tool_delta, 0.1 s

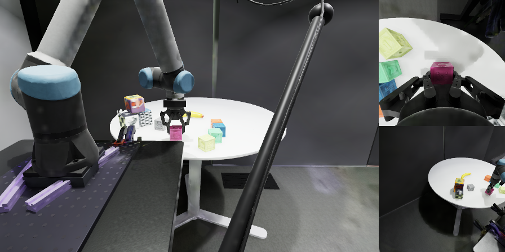R -60 383 942, 0 100 -1, -100 0 -3, 50. Camera 436, 0 36 93, 100 0 0

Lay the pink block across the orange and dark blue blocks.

R501501477500500500460
